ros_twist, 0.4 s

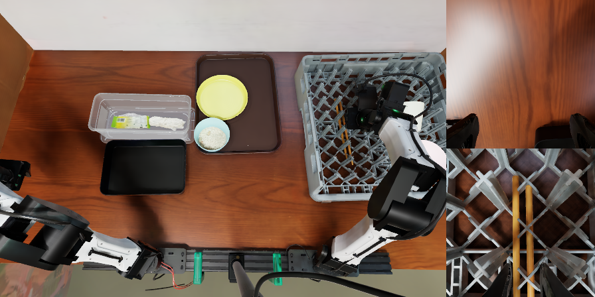R 445 -371 85, 51 5 -86, 4 -100 -3, 19. L 183 572 183, 0 12 -99, 100 -8 -1, 64. Camera 38 35 903, 34 1 -94, 1 -100 -1

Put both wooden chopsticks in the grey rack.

right_twist: {linear: {x: -0.006, y: 0.093, z: 0.096}, angular: {x: 0.18, y: 0.07, z: -0.23}}
right_gripper: {position: 0.019}
left_twist: {linear: {x: 0.000, y: 0.000, z: 0.000}, angular: {x: 0.00, y: 0.00, z: 0.00}}
left_gripper: {position: 0.065}
